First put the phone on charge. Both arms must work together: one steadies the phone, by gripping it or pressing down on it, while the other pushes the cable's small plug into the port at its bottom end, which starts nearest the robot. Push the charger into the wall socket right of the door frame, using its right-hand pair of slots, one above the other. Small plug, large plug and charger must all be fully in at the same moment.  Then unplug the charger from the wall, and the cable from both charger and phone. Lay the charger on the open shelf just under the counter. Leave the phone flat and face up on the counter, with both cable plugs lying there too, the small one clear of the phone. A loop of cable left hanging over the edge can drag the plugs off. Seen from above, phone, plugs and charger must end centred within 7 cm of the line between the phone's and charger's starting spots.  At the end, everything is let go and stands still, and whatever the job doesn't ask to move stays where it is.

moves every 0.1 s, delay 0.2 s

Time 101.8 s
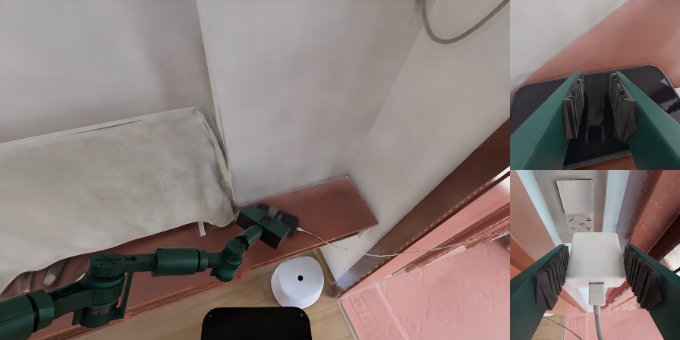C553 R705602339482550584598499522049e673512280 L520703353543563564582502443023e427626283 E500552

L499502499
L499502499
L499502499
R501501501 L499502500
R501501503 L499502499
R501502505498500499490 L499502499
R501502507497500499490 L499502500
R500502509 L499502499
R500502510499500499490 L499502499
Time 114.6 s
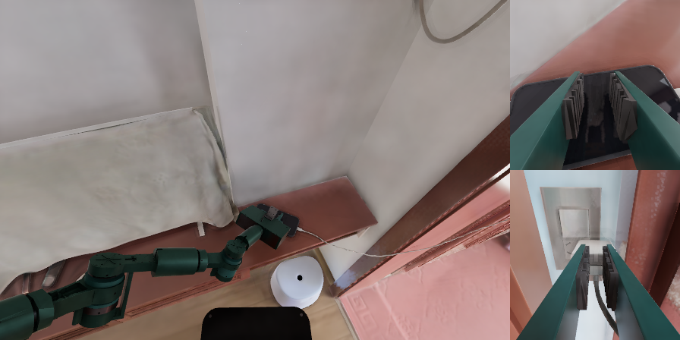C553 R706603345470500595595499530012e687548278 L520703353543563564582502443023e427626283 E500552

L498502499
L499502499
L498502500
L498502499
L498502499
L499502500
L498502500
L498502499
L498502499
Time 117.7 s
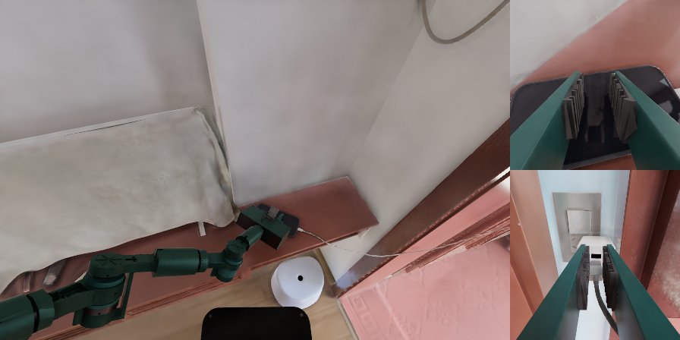C553 R708603337470500595595499530012e687552278 L521703352544563564582501443023e427626283 E500552

R501500497 L499502500
R502500496 L499502499
R502501495 L499502500
R501501495 L499502500
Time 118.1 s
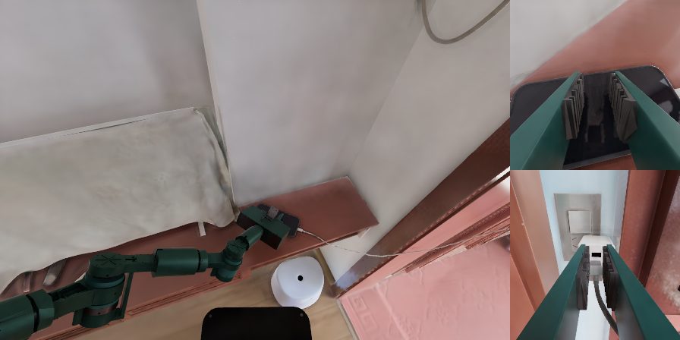C553 R709603335470500595595499530012e687553278 L521703352543563564582501443023e427626283 E500552

R501500497 L499502499
R501500498 L498502500
R501500497 L498502500
R501500497 L499502500
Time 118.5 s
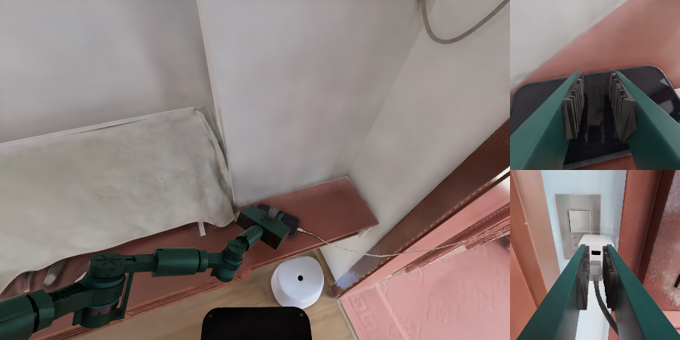C553 R709603335470500595595499530012e687554278 L521703352544563564582501443023e427626283 E500552

L499502500
L499502499
L498502499
L499502500
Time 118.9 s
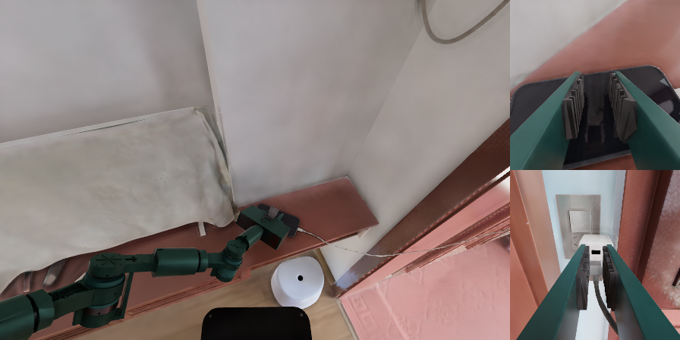C553 R709603334470500595595499530012e687554278 L521703352544563564582501443023e427626283 E500552

L499503500
L499502499
L499502499
L498502500
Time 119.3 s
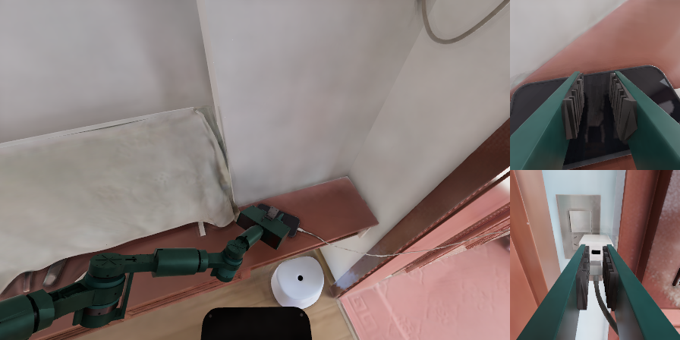C553 R709603334470500595595499530012e687554278 L521703352543563564582501443023e427626283 E500552

L499502500
L499502500
L499502499
L498502499
R495510497499501503490e500505499 L498502500
R481537490496502512490e501520497 L499502500
R459566480493503525490e501539493 L499502499
R435584469491503536490e499554487 L499502499
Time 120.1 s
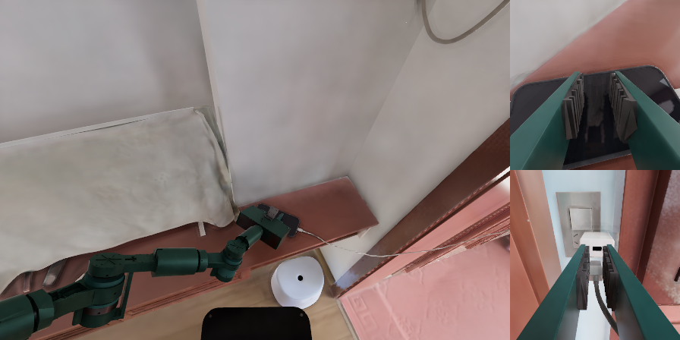C553 R703614331472500596595513528012e687563277 L520703352544563564582501443023e427626283 E500552

R413586461490504543490e495564480 L499502500
R394575458491505548490e489569474 L499502500
R385552460493505550490e483569469 L499502499
R389525466496506548490e478564466 L499502499
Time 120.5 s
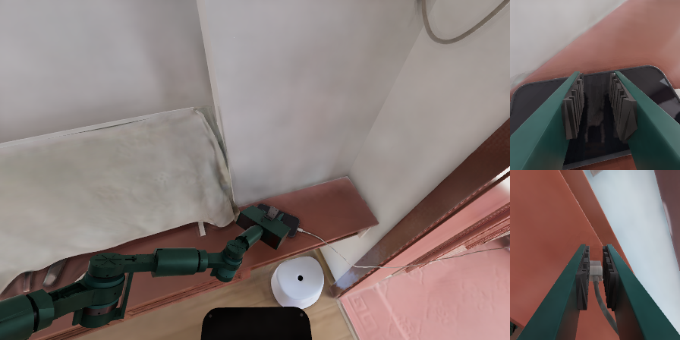C553 R670645317478498597573566518012e684583270 L521703352543563564582501443023e427626283 E500552

R404502474499507544490e475556466 L499502500
R425488481501507538490e476545468 L499502500
R449483488502506529490e480533474 L499502500
R473487494501504517490e487518485 L499502499
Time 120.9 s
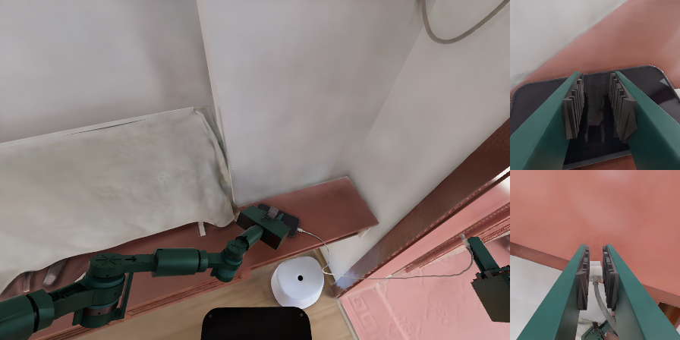C553 R628648305491490599517598511012e676606258 L521703352543563564582501443023e427626283 E500552

R490495498500502506490e495507494 L498502499
L498502500
L499502500
L499502499
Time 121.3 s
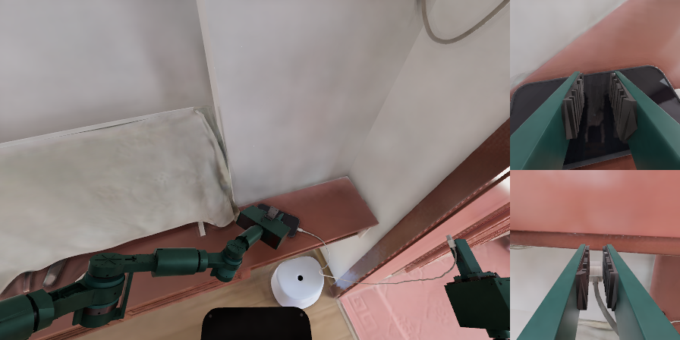C553 R621645303497488599502599512012e672612252 L521703352544563564582501443023e427626283 E500552

L499502499
L498502500
L499502500
L499502499
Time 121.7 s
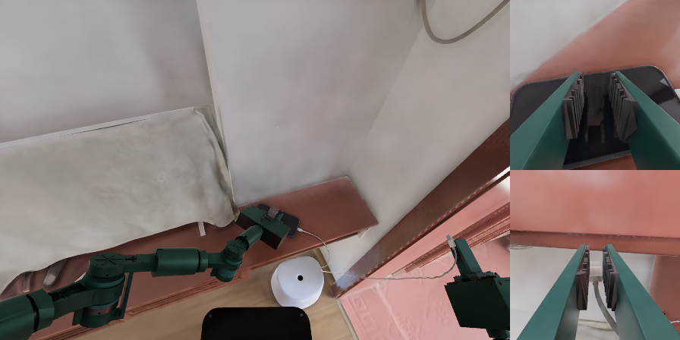C553 R621645303497488599502599512012e672612252 L521703352544563564582501443023e427626283 E500552

L499502499
L499502500
L499502500
L499502499
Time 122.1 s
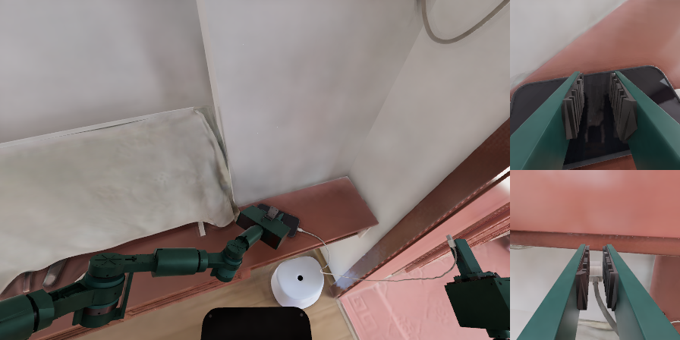C553 R621645303497488599502599512012e672612252 L521703352543563564582501443023e427626283 E500552

L499502499
L498502500
L499502500
R497500502501500500490e499502500 L499502500
R487497510503499501490e494507501 L499502499
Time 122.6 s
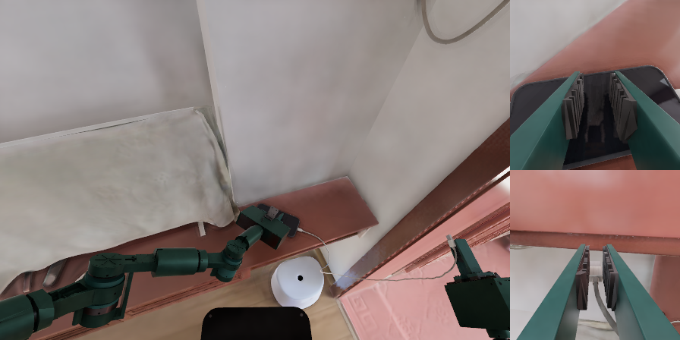C553 R621645303497488599502599512012e672613252 L521703352543563564582501443023e427626283 E500552

R473493520506499502490e488513502 L499502499
R460486530509499502490e480520503 L499502500
R449477539512499503490e474525505 L498502500
R442465546515500503490e466528509 L499502499
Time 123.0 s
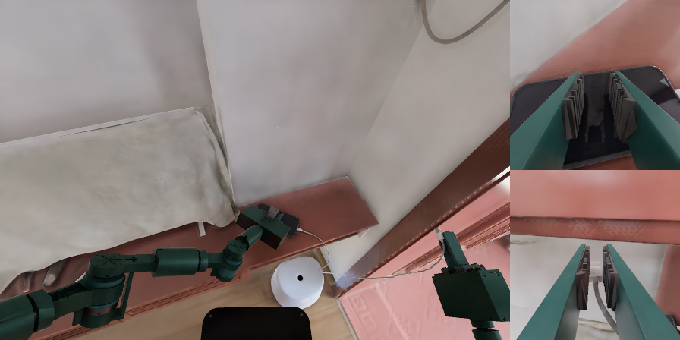C553 R607641314495477597501597523012e664620254 L521703352543563564582501443023e427626283 E500552

R438451551517501501490e460529513 L499502500
R438435553519502500490e454529517 L499502499
R440421552521504499490e447527521 L499502499
R446408549522507497490e440523525 L499502500
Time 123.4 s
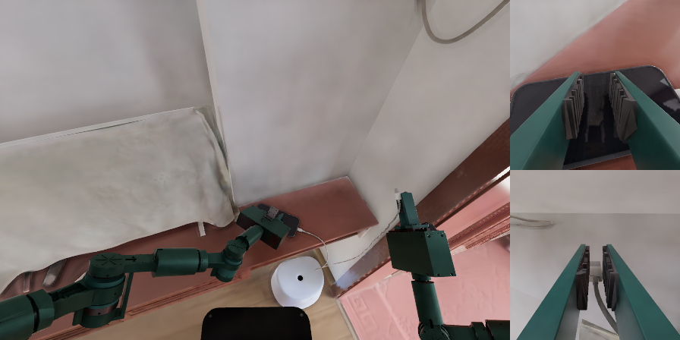C553 R580617336497452588502588548012e646631260 L521703352543563564582501443023e427626283 E500552

R455398544522510496490e436518528 L498502500
R465393538521513495490e433511530 L498502499
R475391531518516494490e432503532 L499502500
R486392525515519494490e431496532 L499502500
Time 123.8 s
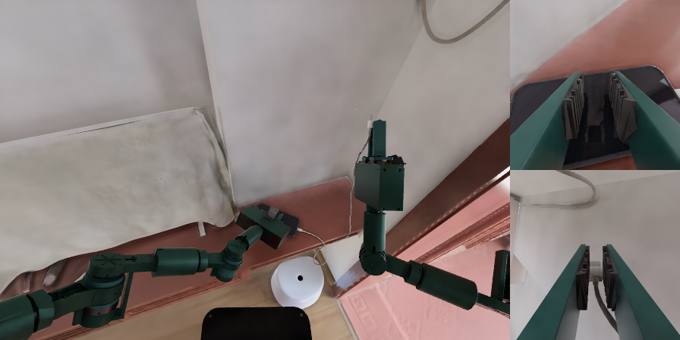C553 R561573354505427568519568571012e619637272 L521703352543563564582501443023e427626283 E500552

R496396521512520494490e431489531 L499502499
R504405518509521495490e434483529 L499502499
R511415515505521496490e438477526 L498502500
R516425513502520496490e443474522 L498502500
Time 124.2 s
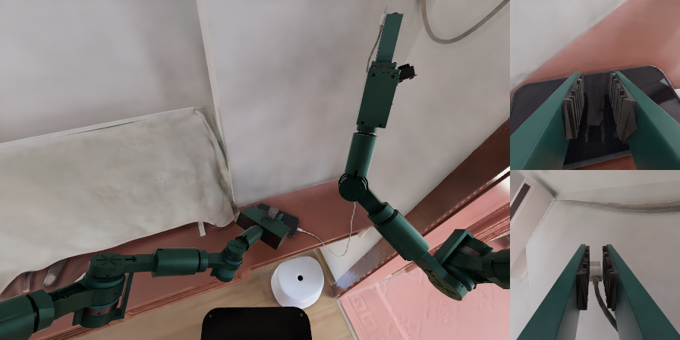C553 R560530364516416552548553570012e591632284 L521703352543563564582501443023e427626283 E500552

R518438512499518497490e450473517 L499502499
R519450512497516498490e456473514 L499502499
R518461510496513498490e464475510 L499502500
R515471508496510498490e472479507 L499502500
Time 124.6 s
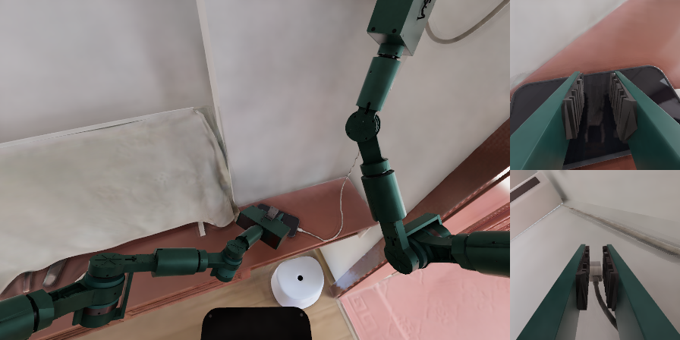C553 R567507369524416549565551556013e573623291 L521703352544563564582501443023e427626283 E500552

R511481507496507500490e480484504 L499502499
R507490504498504500490e488490503 L498502499
R502496501e496497501 L498502500
L499502500
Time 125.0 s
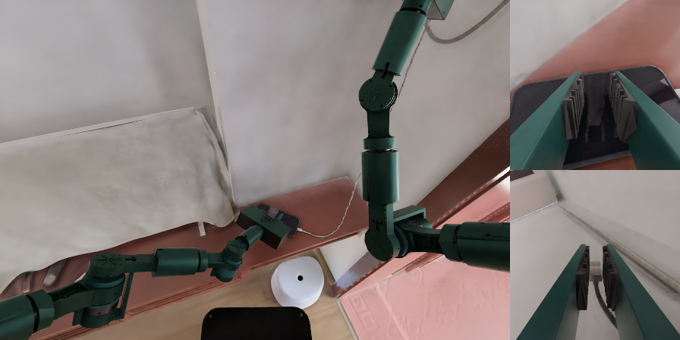C553 R572497372528418549572552546013e563616293 L521703352544563564582501443023e427626283 E500552

L499502499
L499502500
L498502500
L499502499
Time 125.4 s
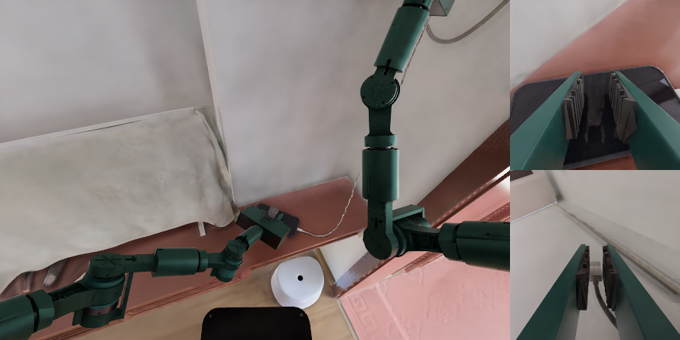C553 R572497372528418549572552545013e563616293 L521703352543563564582501443023e427626283 E500552

L499502500
L499502499
L498502499
L498502500
L499502500
L499502499
L499502499
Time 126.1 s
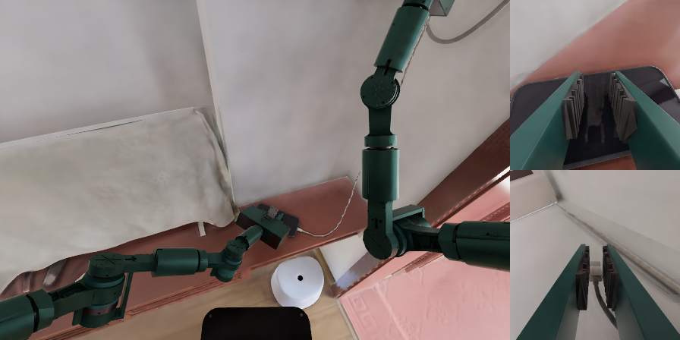C553 R572497372528418549572552545013e563616293 L520703352543563564582501443023e427626283 E500552

L499502500
R499507502498501499490e499503495 L499502500
R497525507494502496490e503513486 L499502499
R495549513489504491490e509524474 L498502499
R494570516485506487490e514532462 L498502500
R494588515481507484490e517535451 L499502500
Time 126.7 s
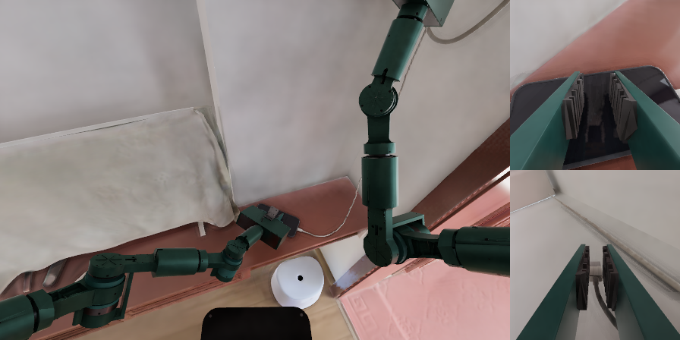C553 R570508374524421556577551538012e564621286 L521703352543563564582501443023e427626283 E500552

R496602512477508482490e520535440 L499502499
R499609504476508480490e523531434 L499502499
R501610496476506480490e524524431 L499502500
R504607489476505480490e523516431 L499502500
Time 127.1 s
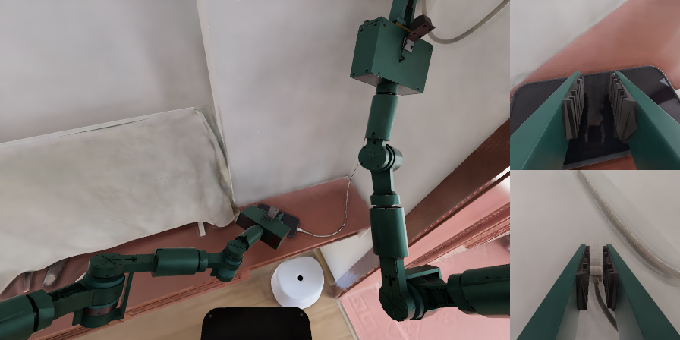C553 R568549379512437577592536514012e572634263 L521703352543563564582501443023e427626283 E500552

R507596482478505481490e521509436 L499502499
R509582480481504484490e518503444 L498502499
R508560482486502489490e514500458 L498502500
R505535488492501493490e508499475 L499502500
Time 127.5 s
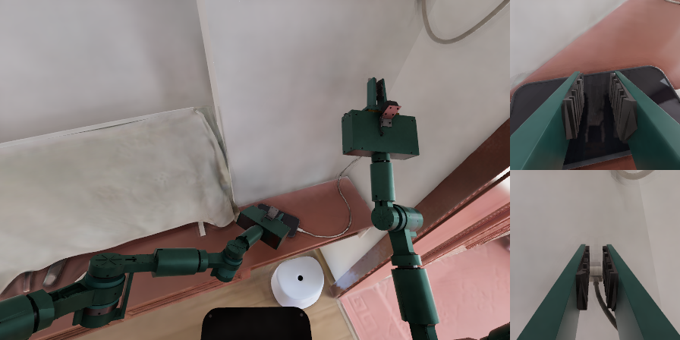C553 R572593371504465593600509499012e581640237 L521703352544563564582501443023e427626283 E500552

R502513495497500497490e503499490 L499502499
R501503499 L499502499
L499502500
L499502500
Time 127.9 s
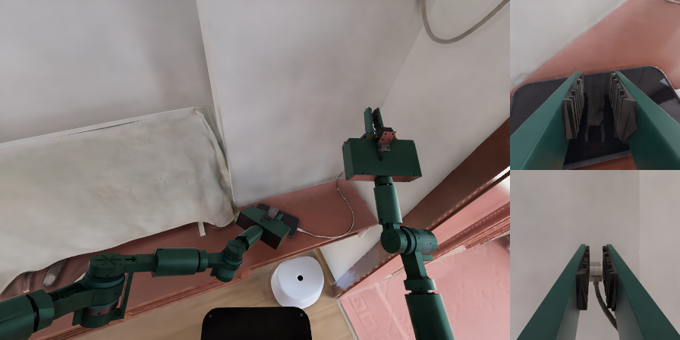C553 R573599369503469595600505499012e583639230 L520703352543563564582501443023e427626283 E500552

L499502499
L499502499
L499502500
L498502500
L499502499
L499502500
L499502500
L499502499
L499502499
L498502500
R500511504497501500490e496499501 L498502500
R500541516490502499490e491498504 L499502499
R500579526481502498490e485497508 L499502499
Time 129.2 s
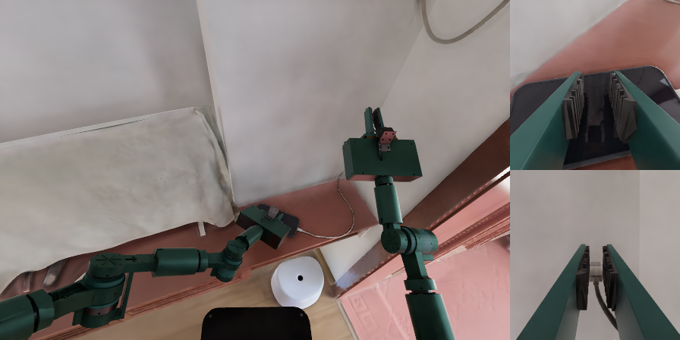C553 R573601370503470595600503498013e582639230 L521703352543563564582501443023e427626283 E500552

R499609527473503497490e480496511 L498502500
R495628518468503497490e476494512 L499502500
R489635503467501500490e476493513 L499502499
R482630488468500501490e477492513 L499502499
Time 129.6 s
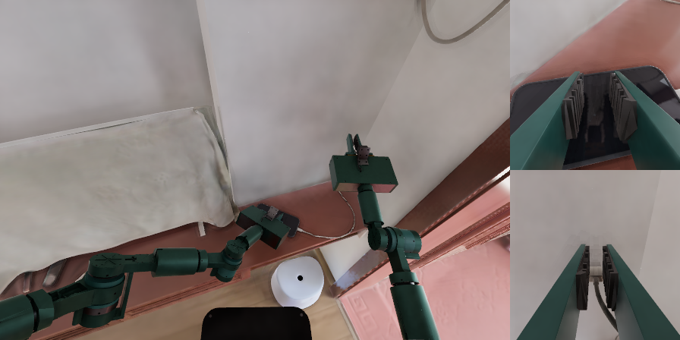C553 R571654379506515599600497494012e574637234 L520703352543563564582501443023e427626283 E500552

R477612477471500504490e478492512 L498502500
R477584474477499503490e484493509 L499502499
R484548481486498501490e491496505 L499502500
R494517493495499501490e497499502 L499502500
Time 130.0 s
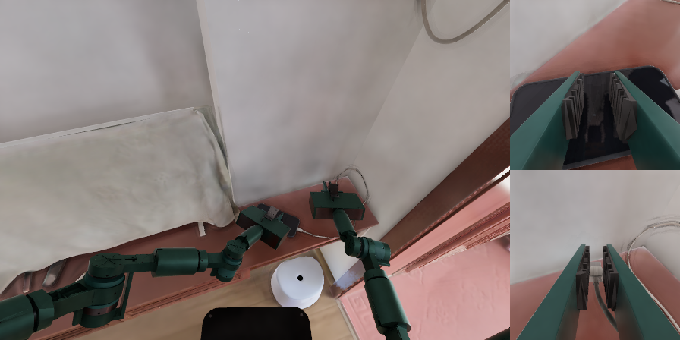C553 R563695371505550586600499495012e567635238 L520703352543563564582501443023e427626283 E500552

R499502499 L499502499
R500500500 L498502499
L498502500
L499502500
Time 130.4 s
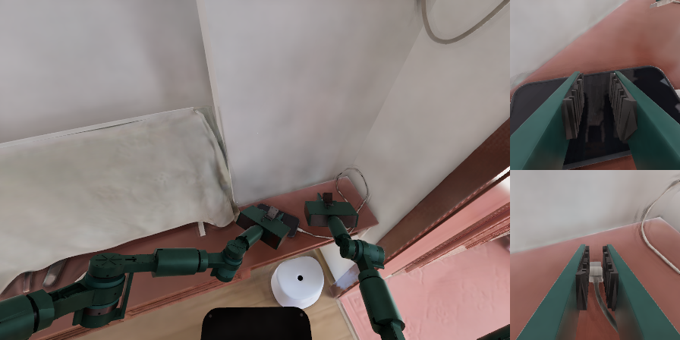C553 R562699369504554584600499496013e566634239 L520703352543563564582501443023e427626283 E500552

L499502499
L499502499
L499502500
L499502500
L499502499
L499502499
L498502500
L499502500
L499502499
L498502499
L499502500
L499502500
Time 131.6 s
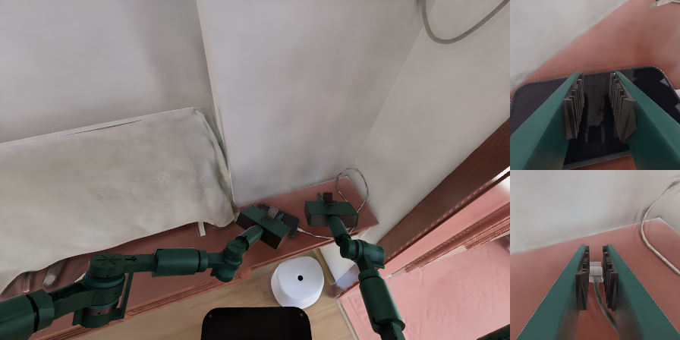C553 R562699369504554584600499496013e566634239 L520703352544563564582501443023e427626283 E500552

L499502499
L499502499
R500505498 L498502500
R500510496 L499502500
R500512496 L499502500
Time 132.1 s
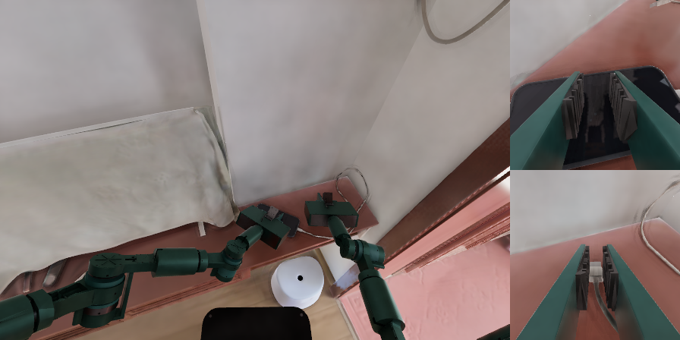C553 R562699369504554584600500496013e566634239 L520703352543563564582501443023e427626283 E500552

R500511496 L499502499
R500506497 L499502499
R500502499500500500514 L498502500
R500501500500500500514 L498502500
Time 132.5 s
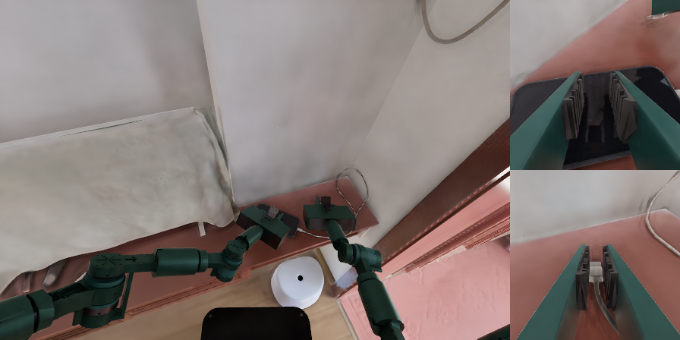C553 R561703368503553584600500496013e566634239 L521703352543563564582501443023e427626283 E500552

R500500500500500500509 L499502499
L499502499
L499502500
L499502499
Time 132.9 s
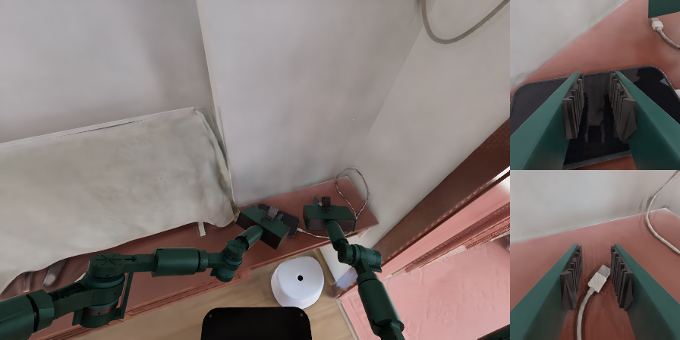C553 R561703367503553584600500496026e566634239 L520703352543563564582501443023e427626283 E500552

R500495500500501500520 L498502499
R500490499500500500520 L499502500
R500489499500500500511 L499502500
R501489498 L499502499
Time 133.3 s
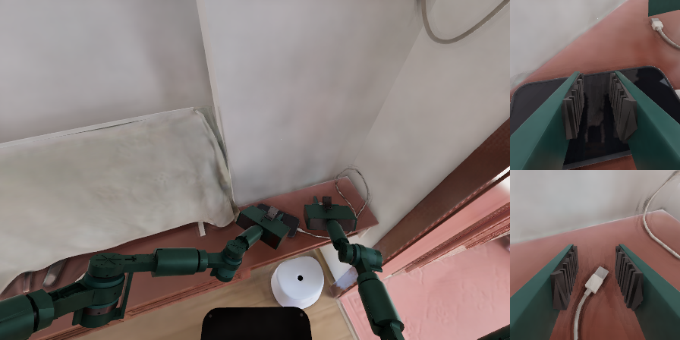C553 R562701368504553585600499496045e566634239 L520703352543563564582501443023e427626283 E500552

R501488499 L499502500
R500489499 L498502500
R500489499 L499502499
R501489498 L499502500
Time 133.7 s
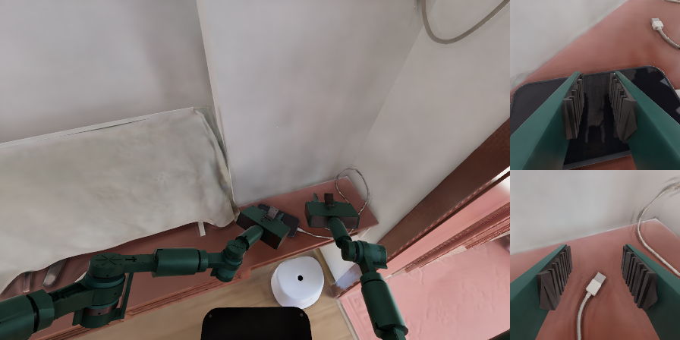C553 R562695367504553585600499495046e566634236 L520703352543563564582501443023e427626283 E500552

R501494499 L499502500
L499502499
L499502499
L498502499
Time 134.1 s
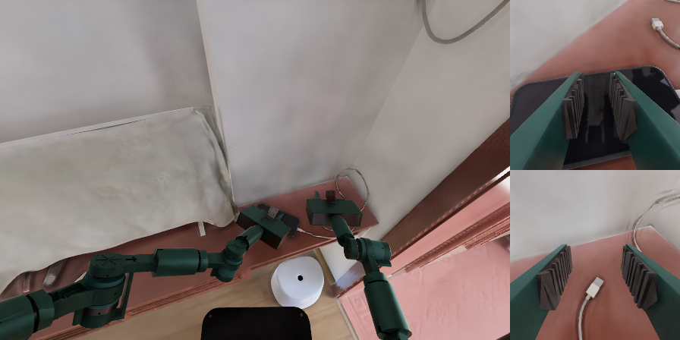C553 R562693367504553585600499495046e567634235 L521703352543563564582501443023e427626283 E500552

L498502500
L499502500
L499502499
L499502499
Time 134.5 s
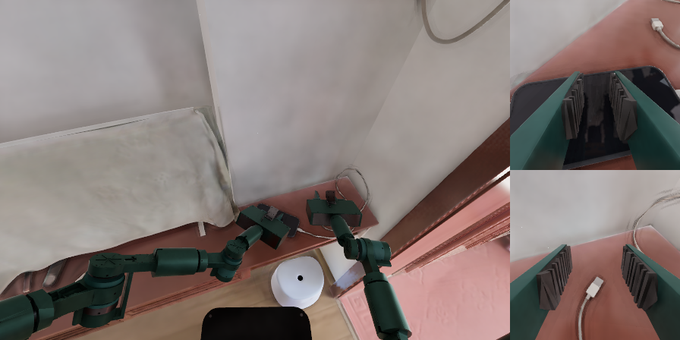C553 R562693367504553585600499495046e567634235 L520703352543563564582501443023e427626283 E500552

L499502500
L499502500
L499502499
L499502499
L499502500
R499500499499498499500 L499502500
R498501497498497498500 L499502499
R496502495495494497500 L499502499
R493503492492491496500e529513502 L498502500
R492503491491489494500e536515506 L498502500
R493503489490486492500 L498502499
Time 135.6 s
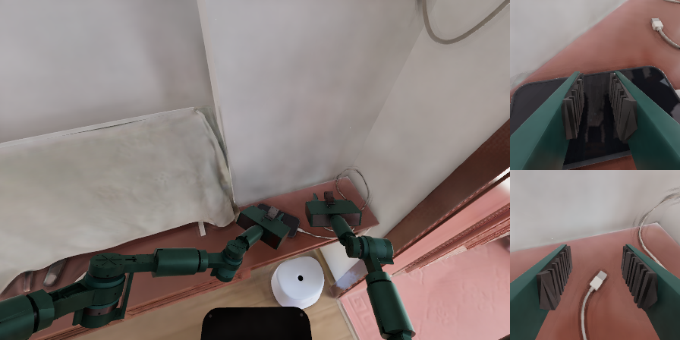C553 R560694364499560580600496504046e572636236 L521703352544563564582501443023e427626283 E500552

R496502493494492496500 L499502499
R495502494494492496500 L499502500
R491503490490488494500e528509519 L499502500
R491503490489487493494e530508524 L499502499
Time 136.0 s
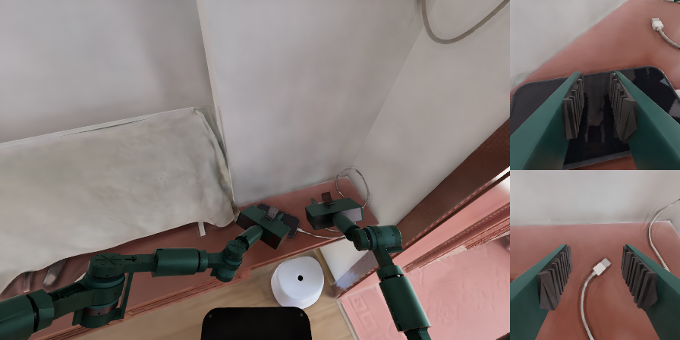C553 R557696360493569572597488520046e583640240 L520703352543563564582501443023e427626283 E500552

R492503489489486492494 L498502499
R496501494494492496500 L498502500
R496502494494493497500 L499502500
R492504488490488494500 L499502499
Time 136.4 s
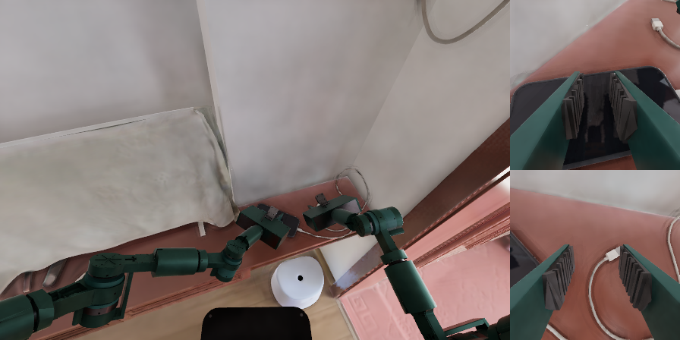C553 R554696357489580559591484539041e591642249 L520703352543563564582501443023e427626283 E500552

R495501493494492496500 L499502499
R495501494494493496500 L499502500
R492503489491488494500e506498524 L499502500
R495501494494492496500e507499517 L499502499
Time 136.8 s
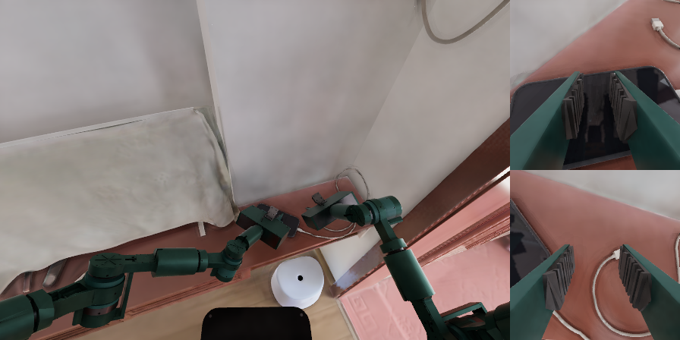C553 R552698353488587549584483551041e592642254 L520703352543563564582501443023e427626283 E500552

R496500494494493496495 L498502499
R493503489491489494495 L498502500
R495501494494492496500 L499502500
R496501494494493497500 L499502499
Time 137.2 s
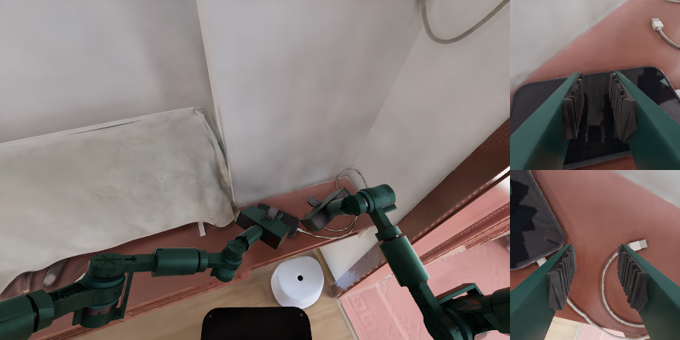C553 R549698350488592537575484564037e592641262 L520703353543563564582501443023e427626283 E500552

R495503491492491496500 L499502499
R495502492494492496500 L499502500
R496501492494492496500 L499502499
R496501493494492496500 L499502499
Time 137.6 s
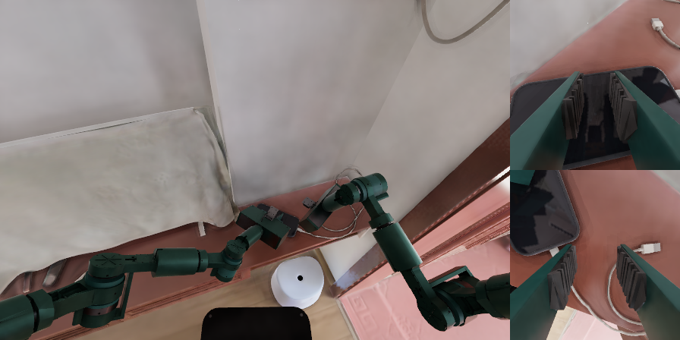C553 R547698348489595528567487573036e591639269 L520703353543563564582501443023e427626283 E500552

R496501494494493496500 L498502500
R497501494495494497500 L499502500
R497501495496494497495 L498502500
R497501495496494497495 L499502499
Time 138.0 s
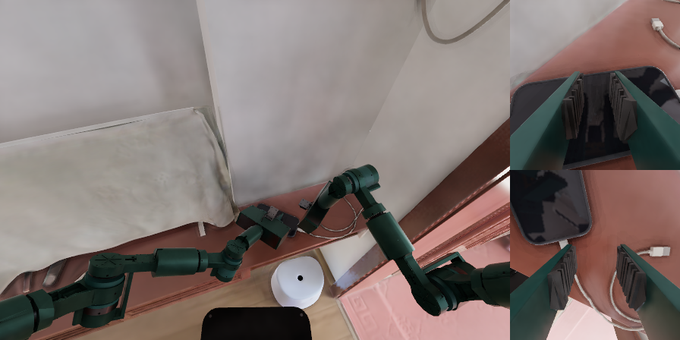C553 R546699345492598518558490581036e589637274 L520703353543563564582501443023e427626283 E500552

R498501495496495497500 L499502499
R499501495496496498500 L499502499
R498501495496496498500 L498502500
R498501496497496498500 L498502499
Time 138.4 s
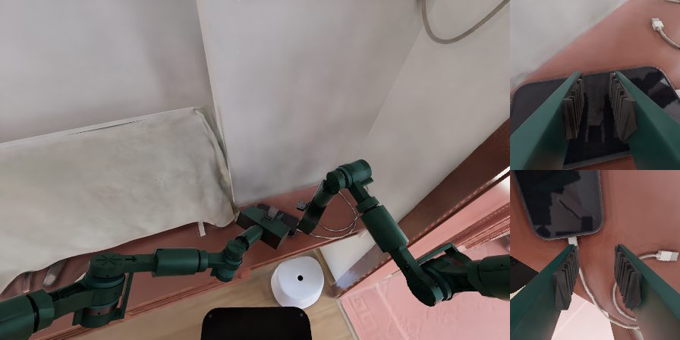C553 R545700343495599511552493585032e587635278 L520703353543563564582501443023e427626283 E500552

R500500497498497498500 L499502499
R500501497497497498500 L499502500
R499501496497496498500 L499502499
R498500495497496498500 L499502499
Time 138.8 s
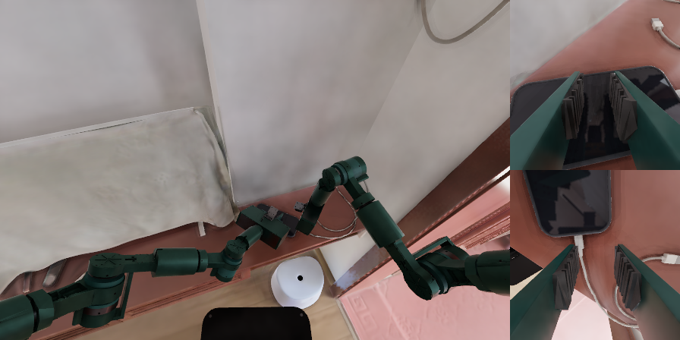C553 R544700342496600507548495588032e586634281 L520703353543563564582501443023e427626283 E500552

R499501495497496498500 L499502500
R499501496497495498500 L499502500
R499501497497497498500 L499502499
R499500497498498498500 L499502499
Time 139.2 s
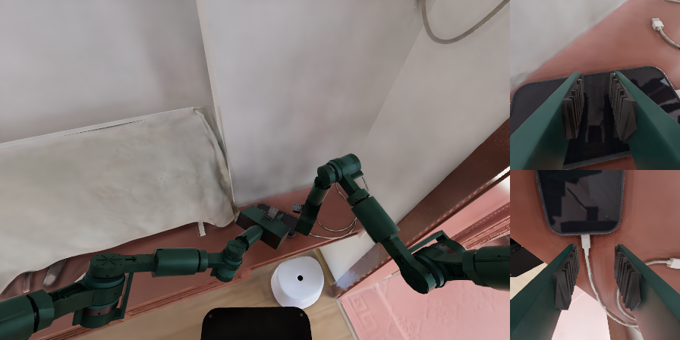C553 R543701341499600503543498590032e584632283 L520703353543563564582501443023e427626283 E500552

R499500496497496498500 L498502500
R500501498498497499500 L499502500
R501500499 L499502499
R502500498 L499502499
